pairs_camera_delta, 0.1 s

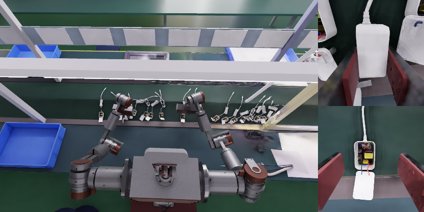R 210 58 1473, 3 31 95, 100 7 -5, 56. L -275 91 1527, 3 50 86, 99 13 -11, 24. Camera 1393, -2 -50 -86

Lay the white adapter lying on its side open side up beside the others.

R: position x=-12 y=+5 z=+3 grip=+1 | L: position x=+0 y=+0 z=+0 rotation rx=-0.1 ry=-0.1 rz=+0.0 grip=-12
